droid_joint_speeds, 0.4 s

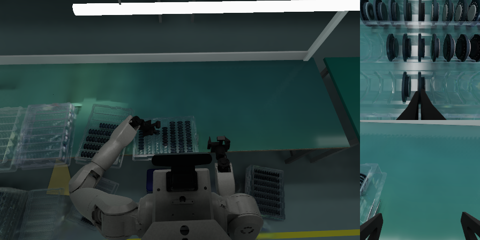R joints 30 -4 -3 125 -3 -27 1, 455 -247 129, 93 1 -37, 2 -100 3, 89. L joints 24 44 -43 -93 -3 25 66, 533 154 54, 2 -53 -85, -100 -4 0, 3. Camera -17 19 1361, 44 -2 -90, -2 -100 2

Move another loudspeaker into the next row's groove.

[0.00, 0.00, 0.00, 0.00, 0.00, 0.00, 0.00, 0.01, -0.01, -0.01, -0.01, 0.02, 0.00, -0.02, -0.01, 1.00]
